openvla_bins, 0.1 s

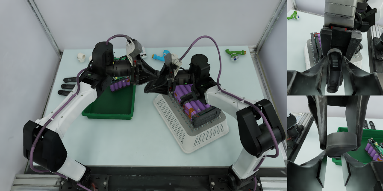R 28 -36 853, -99 10 1, -8 -83 55, 26. L 38 -79 802, 99 -8 13, 15 74 -65, 25. Camera 963, -6 -54 -84

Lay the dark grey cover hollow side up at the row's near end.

128 128 128 128 128 128 124 128 128 128 128 128 128 0
